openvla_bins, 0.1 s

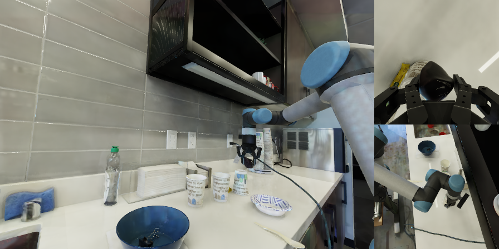R 349 214 854, -5 100 -8, 99 4 -11, 49. Camera 288, 5 -100 8

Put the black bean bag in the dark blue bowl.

113 126 110 128 122 129 28
